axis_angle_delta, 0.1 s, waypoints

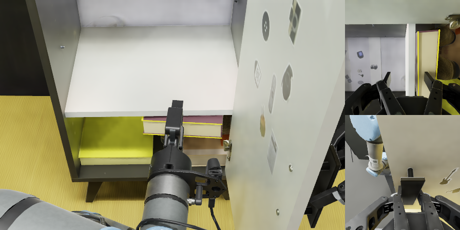R 241 -138 524, -7 76 -64, 100 9 1, 32. L 545 39 336, 100 -9 0, 0 0 -100, 72. Camera -110 38 1013, 70 1 -72, 2 -100 0

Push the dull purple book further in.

right position: 0.0 0.0 0.0; rotation: -0.17 0.35 -0.92 0.5; gripper: 0.0
left position: 3.6 -0.7 -0.3; rotation: 0.20 0.74 0.64 0.8; gripper: 7.2
